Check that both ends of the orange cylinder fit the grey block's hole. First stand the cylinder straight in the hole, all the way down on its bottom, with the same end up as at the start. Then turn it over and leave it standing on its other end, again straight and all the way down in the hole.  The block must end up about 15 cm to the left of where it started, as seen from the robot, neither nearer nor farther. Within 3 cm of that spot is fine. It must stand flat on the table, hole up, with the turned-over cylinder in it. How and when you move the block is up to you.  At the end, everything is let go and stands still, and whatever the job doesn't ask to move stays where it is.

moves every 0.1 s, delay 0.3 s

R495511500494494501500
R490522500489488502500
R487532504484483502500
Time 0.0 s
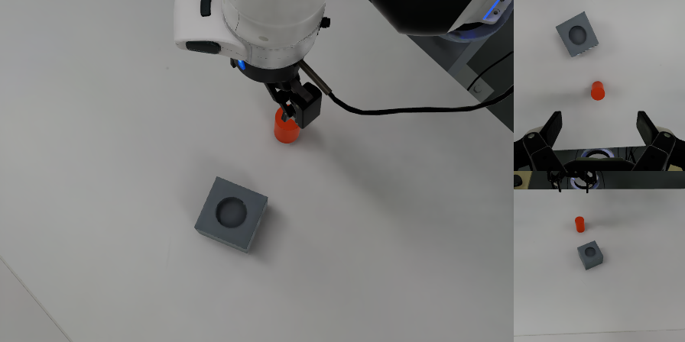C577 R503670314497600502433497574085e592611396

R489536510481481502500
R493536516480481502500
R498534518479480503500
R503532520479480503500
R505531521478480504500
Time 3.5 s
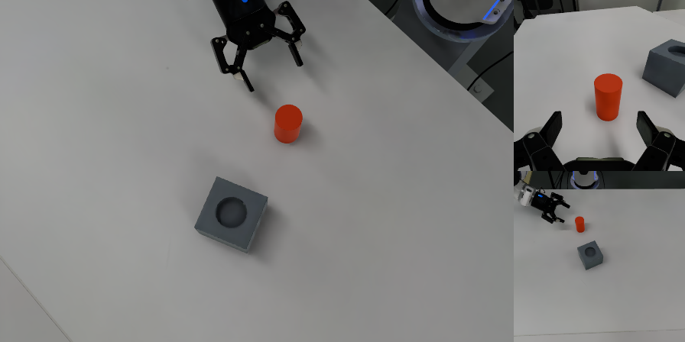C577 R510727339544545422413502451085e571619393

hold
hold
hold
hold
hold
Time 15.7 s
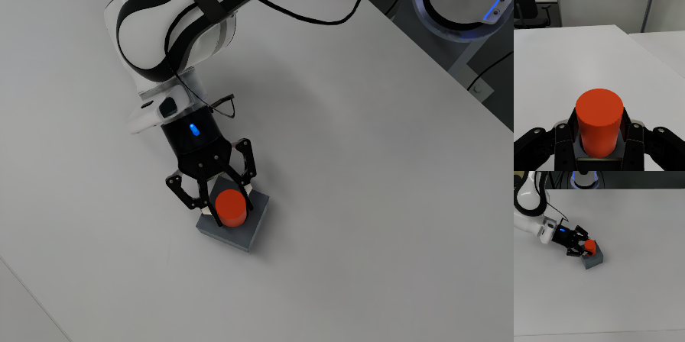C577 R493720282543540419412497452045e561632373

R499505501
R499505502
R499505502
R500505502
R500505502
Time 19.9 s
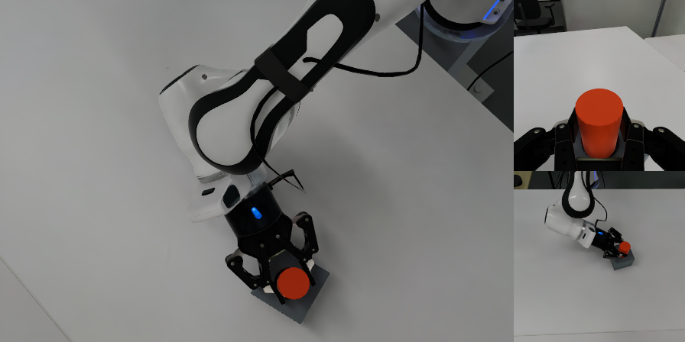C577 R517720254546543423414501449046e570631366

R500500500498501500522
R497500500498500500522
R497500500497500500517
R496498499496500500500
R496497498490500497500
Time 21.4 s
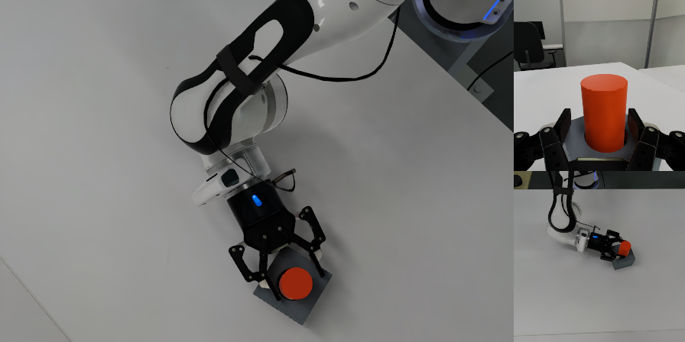C577 R519724254548510413412502452067e561638365

R492488497494499500500
R492489498495499500500
R493493499496499500500
R495497499
R498500499
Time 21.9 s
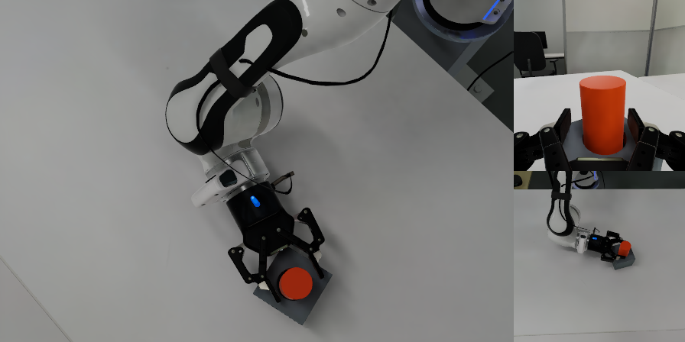C577 R518722253548503413412501452067e559641364

hold
hold
hold
hold
hold
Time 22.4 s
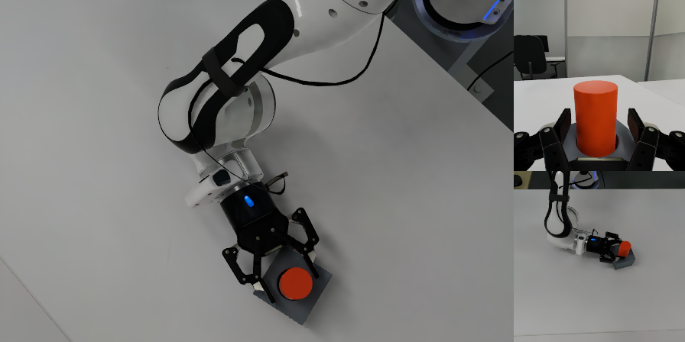C577 R517721253549501413413500451067e557642364

hold
R500499501500500500460
R500499501500500500460
R500499501500500500460
R500499501500500500460
R500499501500500500460
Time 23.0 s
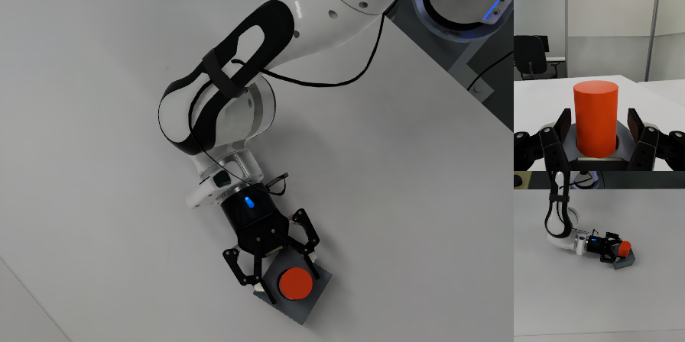C577 R517721253549500413413500451060e557642364

R500499501500500500460
R500499501500500500460
hold
hold
hold
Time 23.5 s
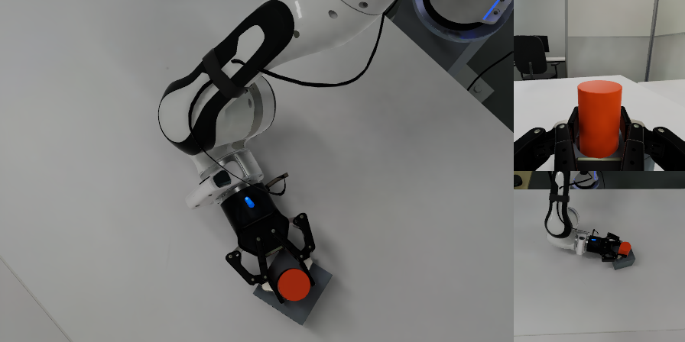C577 R517721253549500413413500451045e557642364

hold
R500494501
R501490500
R501479500
R501470500
R501466501503500497490
R502466502505500493490
R503475503509500487490
R505486504513500481490
R505496504523500464490
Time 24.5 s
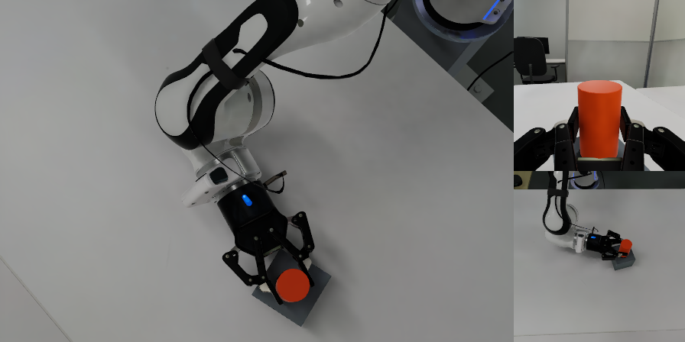C577 R516712252549499413413499451045e559639366

R505502503531500449490
R504504503537499439490
R504504502539499436490
R504504502530500452490
R504504501532499450490
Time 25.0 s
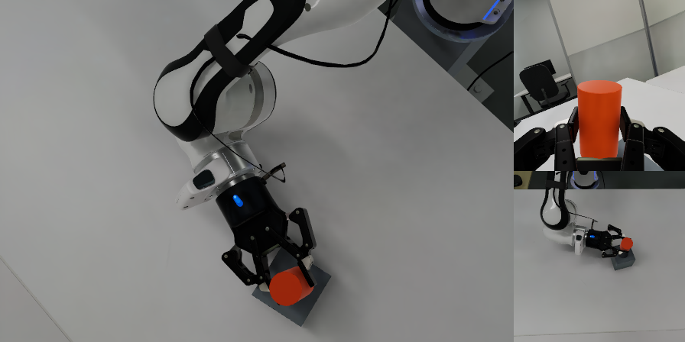C577 R516707253550498413424548456045e560637368

R504504501535499445490
R504504501539499437490
R503504501540499435490
R503504501532499450490
R503504501533499449490
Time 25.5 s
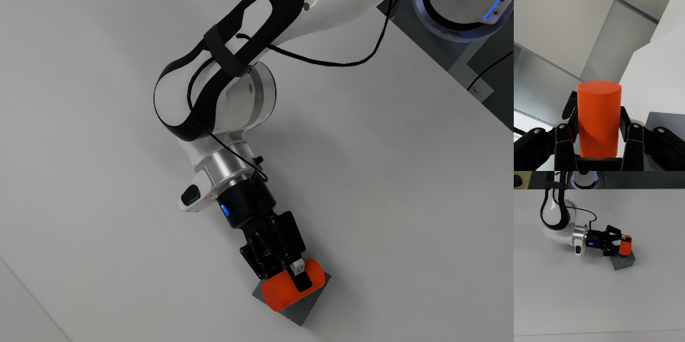C577 R516707253550497413478596484045e560637368

R504504501535499444490
R504503501539499437490
R504503501540499435490
R504504501531499451490
R505508503524499465490
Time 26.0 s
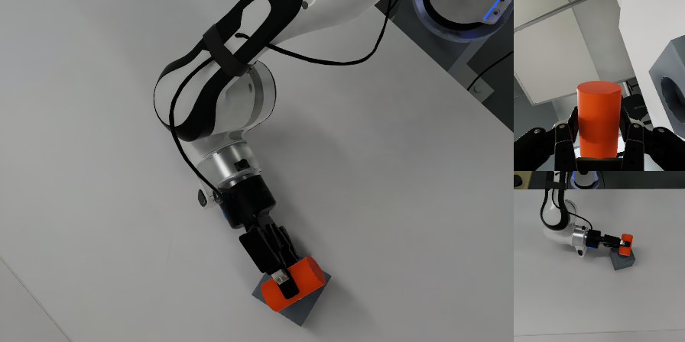C577 R516707253549496413546586523045e559637369

R507512504518499476490
R508515505515500482490
R508514504512500487490
R507514503510500490490
R506513502509500492490
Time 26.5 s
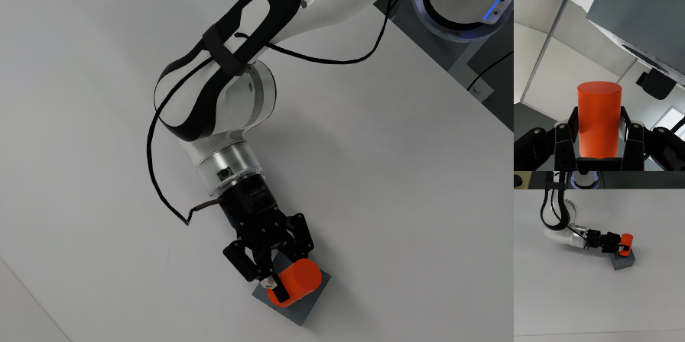C577 R517708254549496413576550541045e559637369

R505514501508500493490
R504515501507500494490
R503513501507500495490
R502512500506500496490
R502510499505499497490
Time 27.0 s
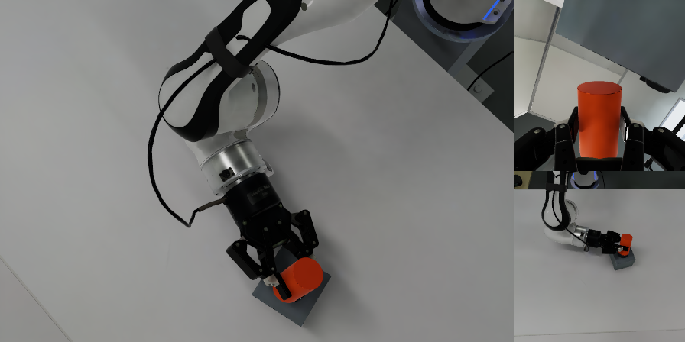C577 R518711255549497413581540544045e559637369

R502510499505499497490
R502509499505499497490
R502509499505499497490
R501508499504500498490
R500505499503500499490
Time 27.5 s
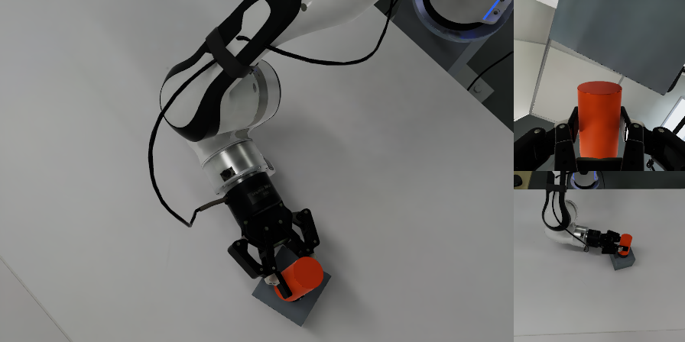C577 R519712255549497413581537544045e559637369

R500503499
hold
hold
hold
hold
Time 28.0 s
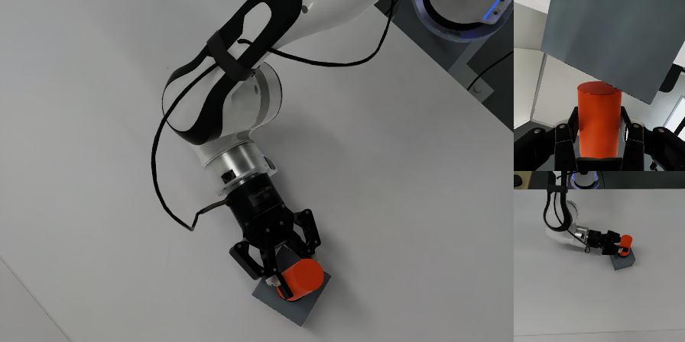C577 R519714255549500413582534546045e558637370

R499501498
R498503497
R498506497
R498508498
R498509498
R499510498
R501508499
R503507500
R503505501499500499490
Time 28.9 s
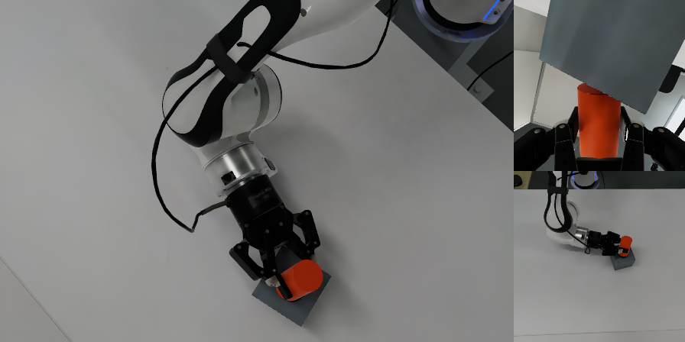C577 R519716255549500413582533546045e558638369

R504504502500500498490
R502503501502500495490
R501503501504500492490
R498504500506500488490
R496505499508500485490
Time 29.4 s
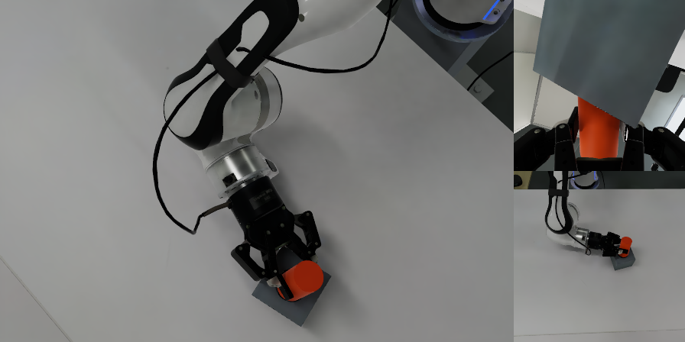C577 R519718254549500413583531547045e557639369

R495506497508500483490
R494507496508500483490
R495506496506500487490
R495507496505499490490
R495508496503499493490
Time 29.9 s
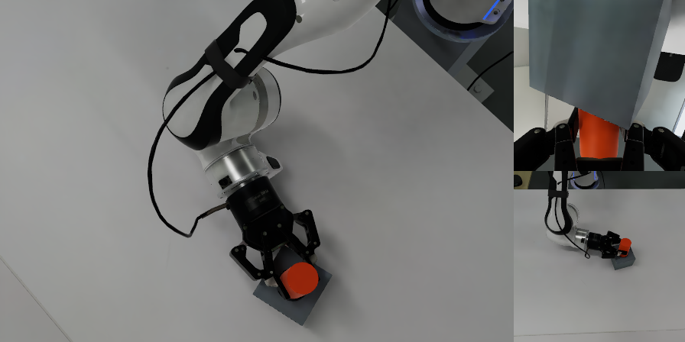C577 R518720254549500413587511548045e557640368

R496506496502499495490
R498504497
R499503498
R499503499
R500503499
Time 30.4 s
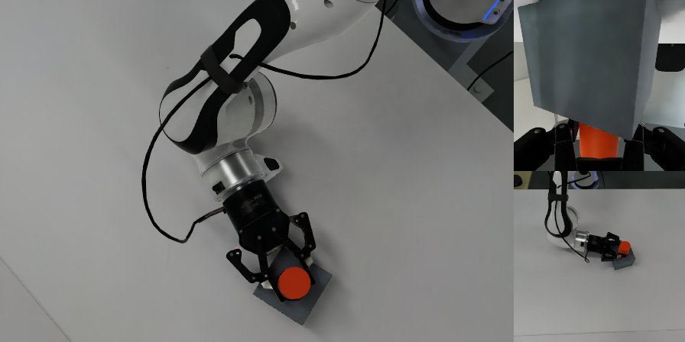C577 R517721254549500413587501549045e555641368

R500503499
R500503500
R500503500
R500503500
R500503500
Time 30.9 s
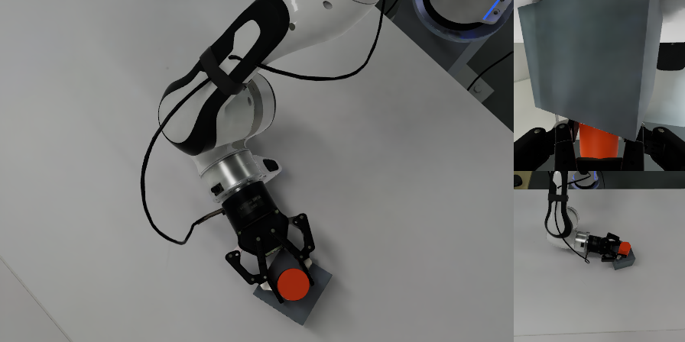C577 R517721253549500413587500549045e555642367

R500502500500500500540
R500500500500500500540
R499499502500500500540
R497497504500500500534
R490487516500500501522
